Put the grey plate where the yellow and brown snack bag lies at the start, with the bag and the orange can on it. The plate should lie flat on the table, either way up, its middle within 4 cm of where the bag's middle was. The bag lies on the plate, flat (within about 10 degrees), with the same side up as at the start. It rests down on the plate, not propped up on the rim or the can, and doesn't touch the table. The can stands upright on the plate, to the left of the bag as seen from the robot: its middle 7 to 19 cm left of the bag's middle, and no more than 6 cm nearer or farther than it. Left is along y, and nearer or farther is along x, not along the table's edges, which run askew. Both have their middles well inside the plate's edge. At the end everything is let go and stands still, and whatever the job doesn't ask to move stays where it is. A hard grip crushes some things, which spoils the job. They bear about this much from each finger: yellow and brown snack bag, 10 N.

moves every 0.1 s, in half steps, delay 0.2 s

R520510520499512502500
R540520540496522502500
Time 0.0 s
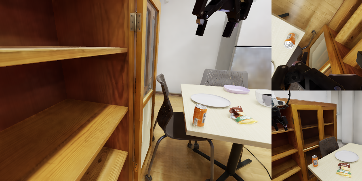C518 R551495351492597522404499472088e614422232

R557528557496532502500
R566534569496536502492
R570538574496538502492
R567536571494538501494
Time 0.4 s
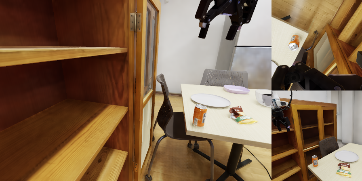C518 R557498356493598521401496484086e612421234

R566534573494540501500
R566532576496540499500
R563528576496538499500
R564528579496538499492
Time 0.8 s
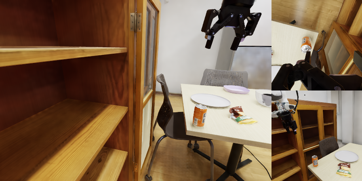C518 R568504365495598519400495503079e608418240

R565528580494540501492
R565528580494540501495
R567530581494540501500
R567530581494540501500
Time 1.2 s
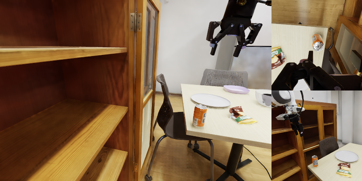C518 R577509374498598517403494522071e605416249

R565530580494538501500
R567530581494538501492
R568530583496538499492
R567530581496538499494
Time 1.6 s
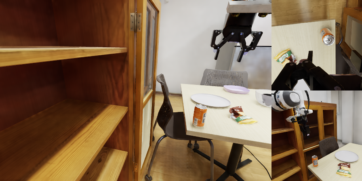C518 R587514383499599515409493541070e603415260

R568532583496538499500
R568532583494540501500
R568532583494538501500
R570532584494540501492
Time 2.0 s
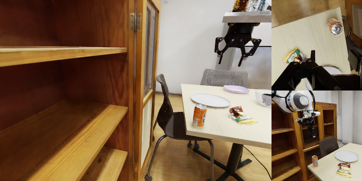C518 R596519392500599512418493558064e603415271

R569532585494540501492
R568532583494538501494
R568534583494538501500
R568534583494540501500
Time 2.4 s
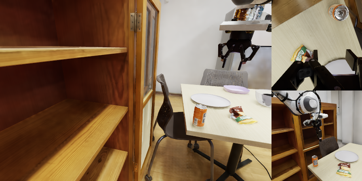C518 R606524402501600510431494572055e604417283

R566532579493540502500
R566532579493540502492
R565532577492540504492
R562532575491538506495
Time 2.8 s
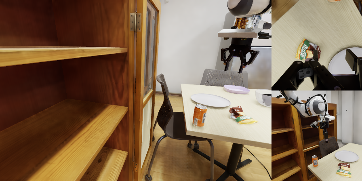C518 R617529412503600509446494584053e605421295

R562532575491540506496
R562532575491540506500
R558530573491538506500
R542522558491528506500
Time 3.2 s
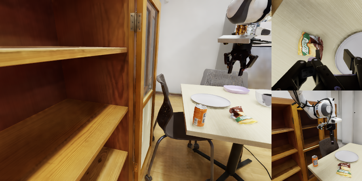C518 R627534421503600506463496593043e607426306

R534518552492524507500
R527514545494522505500
R525510541494522505500
R523510537494520505500
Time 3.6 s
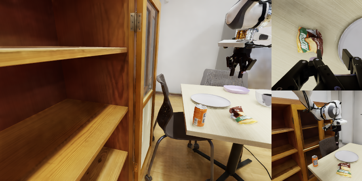C518 R633538428502600503475497597043e609432314

R519508531495516504500
R515506526496514505500
R513504522496512505500
R512504521496512505500
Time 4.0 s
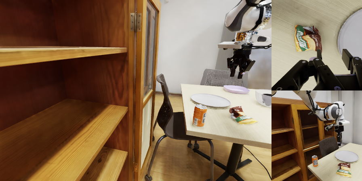C518 R637539432502600502482498598043e610436319

R513502519495512504500
R511504518495512504500
R507502515496508505500
R502500511496506505500
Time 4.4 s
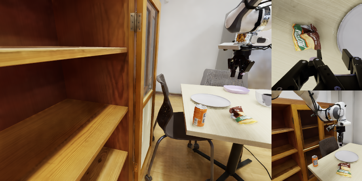C518 R639540434502600501486499599043e611438321

R500498507496504505500
R498496506496504505500
R499496504496504505500
R499496504496504505500
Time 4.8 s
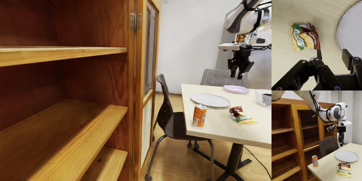C518 R639541435502600501487499599043e611440322

R499496504
R500498503
hold
hold
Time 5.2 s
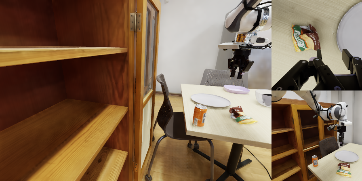C518 R639540435500600500489500599043e611440323

hold
hold
hold
hold
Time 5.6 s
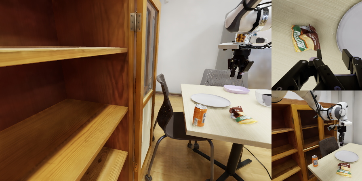C518 R639540435500600500489500599043e611441323

R505510494500516500500
R508518489500532500500
R510528483500542500500
R510534480501548498500
R510538480501550498500
R509538482504550498500
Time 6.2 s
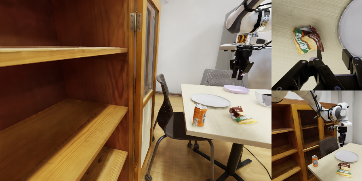C518 R641543434499600498508502600043e612441324

R507538483504550498500
R509538482505550496500
R509536482505552496500
R509536482505552496500
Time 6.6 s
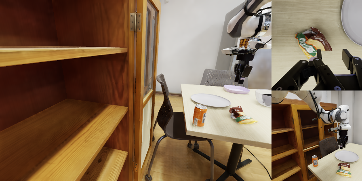C518 R643548431499600498533502594043e611441324

R510536480504552498500
R511536481504552498500
R511536481504552498500
R511536481505552496500
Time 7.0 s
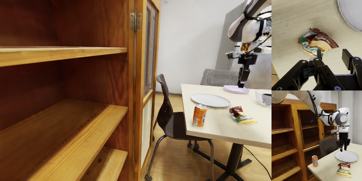C518 R644553429499600498557502582043e610442324

R511536481504550495500
R510536480504550495500
R510536480504552498500
R511536481504552498500
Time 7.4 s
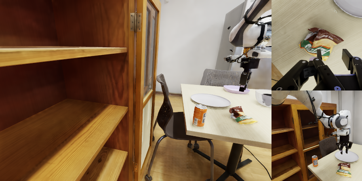C518 R647558426499600498577502564043e609442325

R511534481505548496500
R512532484505542496500
R508528486505536496500
R505518489505524496500
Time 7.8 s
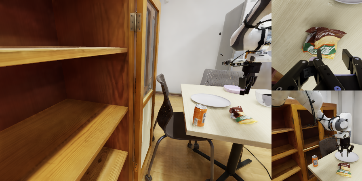C518 R648562424499600498590502543043e608443326

R505516489505522496500
R505516489504522498500
R505518489504526498500
R507520488504526495500
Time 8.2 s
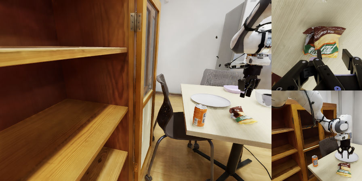C518 R649565423499600498595502531043e608444326

R504516491504518495500
R503512492505510496500
R501508496505504496500
R501504496505502496500
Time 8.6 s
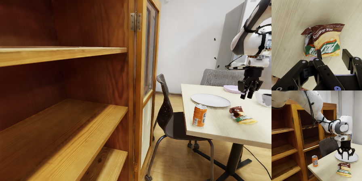C518 R650566422499600498598502521043e607444327

R501504496
R501504496
R499502494
R499500494
